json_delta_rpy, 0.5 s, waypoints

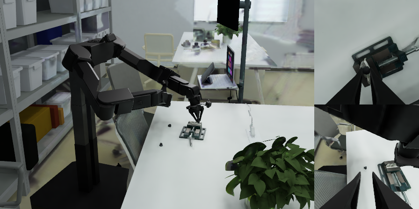R 436 3 179, 3 84 -55, 100 -4 0, 27. L 605 74 75, 25 -10 -96, -35 -94 0, 18. Camera 983 -1670 813, -32 88 -34, 94 34 0

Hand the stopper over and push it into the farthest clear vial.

{"right": {"position": {"x": 0.1, "y": 0.7, "z": 0.9}, "rotation": {"roll": 0.8, "pitch": 0.3, "yaw": 0.1}, "grip": 0.28}, "left": {"position": {"x": 1.9, "y": 0.7, "z": 6.0}, "rotation": {"roll": 0.2, "pitch": -0.6, "yaw": 0.0}, "grip": 0.00}}
